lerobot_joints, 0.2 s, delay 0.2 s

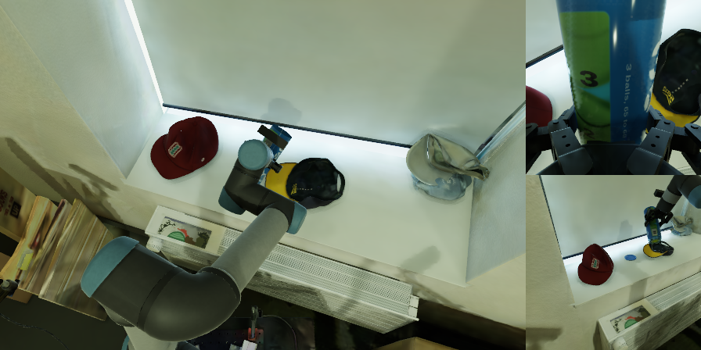R joints -210 -76 111 -152 -81 10, 630 -160 219, 47 -8 -88, -55 -81 -22, 70. Camera 5 -172 1293, 46 1 -89, 0 -100 -2
{"j1.pos": -209.8, "j2.pos": -75.7, "j3.pos": 110.6, "j4.pos": -151.9, "j5.pos": -80.6, "j6.pos": 9.7, "grip.pos": 83}

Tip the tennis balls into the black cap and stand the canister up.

{"j1.pos": -210.8, "j2.pos": -72.0, "j3.pos": 105.2, "j4.pos": -142.2, "j5.pos": -82.8, "j6.pos": 13.3, "grip.pos": 36}
